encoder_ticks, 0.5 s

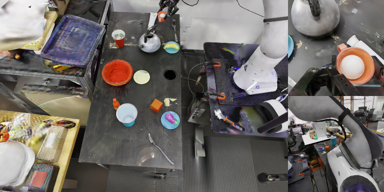R joints -44 42 -16 -99 64 115 42, 467 -439 94, 55 45 -70, 63 -78 -1, 59. Camera 524 568 943, 3 -44 -90, -100 -5 -1
1548,2530,1869,922,2777,3351,2521,59

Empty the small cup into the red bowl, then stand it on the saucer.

1633,2419,1870,952,2612,3300,2632,20
